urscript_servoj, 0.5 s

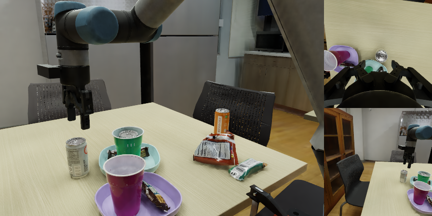R joints -178 -60 93 -122 -88 -88, 636 161 163, -1 4 -100, 100 0 -1, 85. Camera 17 401 389, 72 -63 -28, -66 -75 0
servoj([-3.1150, -1.0486, 1.6172, -2.1331, -1.5278, -1.5430])
rq_move(1)

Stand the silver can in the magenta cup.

servoj([-3.0891, -1.0109, 1.5849, -2.1456, -1.5724, -1.5169])
